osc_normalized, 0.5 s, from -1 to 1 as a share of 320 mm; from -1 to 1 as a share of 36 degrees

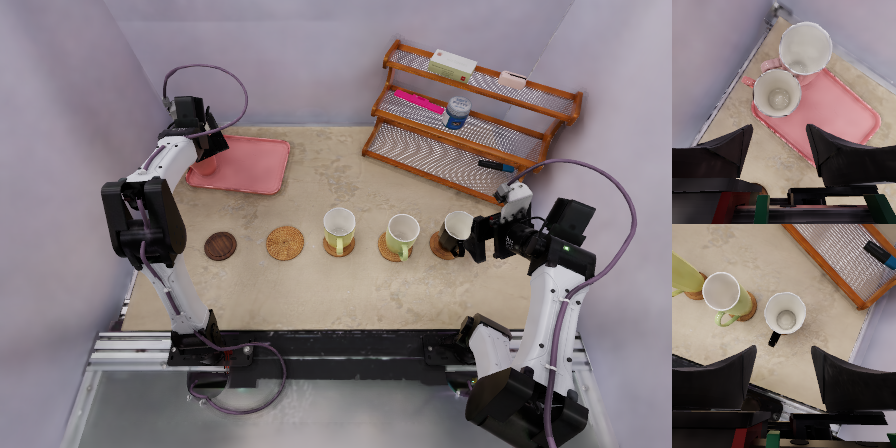R 226 -336 177, 71 26 -66, 34 -94 -1, 85. L 515 393 130, 61 40 -68, 55 -84 0, 85. Camera -109 11 851, 48 -1 -88, 0 -100 0

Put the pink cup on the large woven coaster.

[0.000, 0.000, 0.000, 0.000, 0.000, 0.000, -1.00, 0.101, 0.069, -0.072, -0.014, 0.005, -0.018, -1.00]
